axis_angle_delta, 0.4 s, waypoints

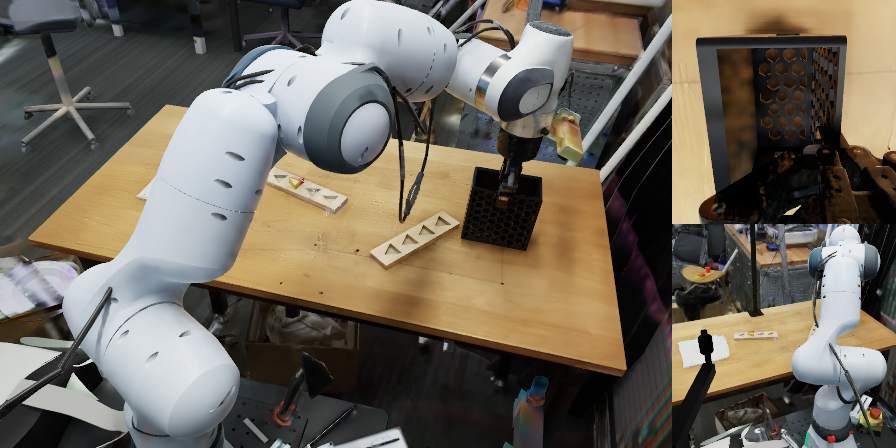R 605 -377 120, -2 1 -100, -100 -2 2, 5. Camera -300 -320 805, 71 23 -66, 30 -95 1

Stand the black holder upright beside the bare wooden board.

position: 0.2 -0.3 -0.7; rotation: -0.07 -0.90 -0.43 0.9; gripper: 0.0
